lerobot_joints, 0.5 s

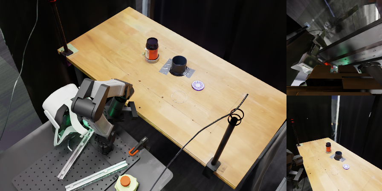R joints 22 75 31 -61 -17 50, 48 108 27, -33 18 -93, -50 -87 1, 0. Camera -297 -553 1137, 43 45 -78, 73 -69 0
{"j1.pos": 22.3, "j2.pos": 74.6, "j3.pos": 30.9, "j4.pos": -60.7, "j5.pos": -16.9, "j6.pos": 50.0, "grip.pos": 0}

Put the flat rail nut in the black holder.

{"j1.pos": 23.1, "j2.pos": 75.7, "j3.pos": 27.2, "j4.pos": -55.9, "j5.pos": -17.1, "j6.pos": 50.8, "grip.pos": 0}
